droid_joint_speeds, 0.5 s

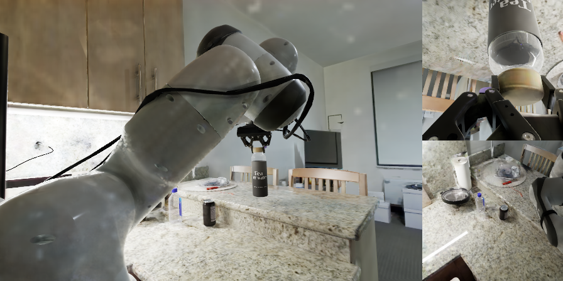R joints -45 47 82 -89 -59 129 21, 763 205 537, 54 23 -81, -40 92 0, 49. Camera -89 -318 567, 71 70 3, 70 -71 -4

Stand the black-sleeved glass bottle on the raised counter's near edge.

[0.01, 0.01, -0.04, -0.03, -0.04, 0.05, 0.05, 0.90]
